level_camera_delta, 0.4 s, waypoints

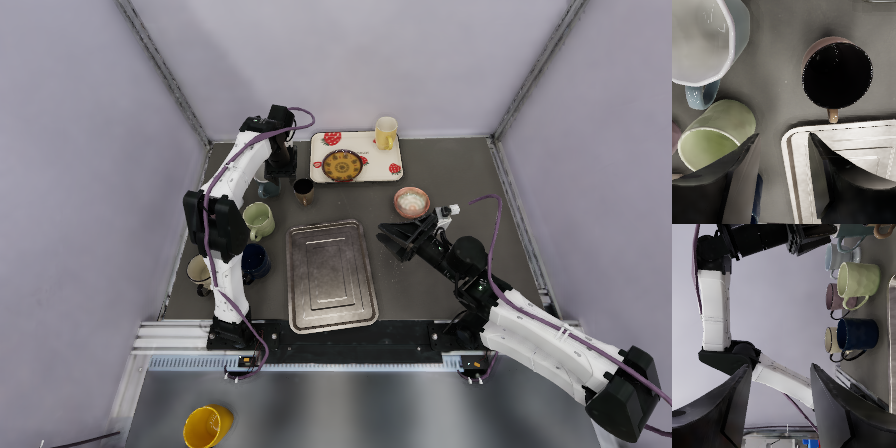R 94 599 311, -71 1 71, 0 100 -1, 49. L -184 697 542, -4 94 34, 100 5 0, 39. Camera 852, -3 88 48, 100 4 0

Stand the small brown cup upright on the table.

done
